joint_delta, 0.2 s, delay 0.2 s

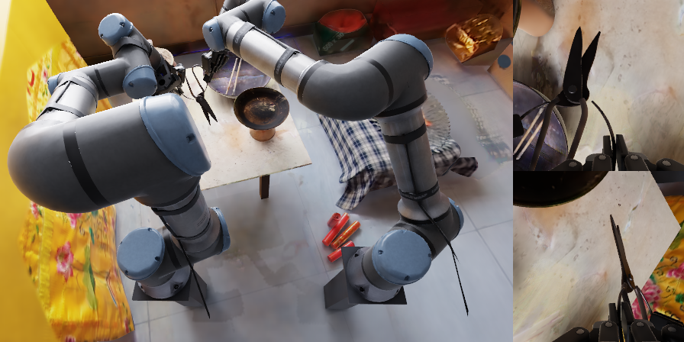R joints -50 -131 -57 -81 125 163, 578 203 211, -36 45 -82, -73 41 55, 8. L joints -67 -88 -117 -54 71 -191, 535 296 195, 30 -23 -93, -47 81 -35, 8. Camera -182 25 918, 50 1 -87, 2 -100 -1

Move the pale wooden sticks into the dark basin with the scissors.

R516475534430513501492 L531509494434497513492
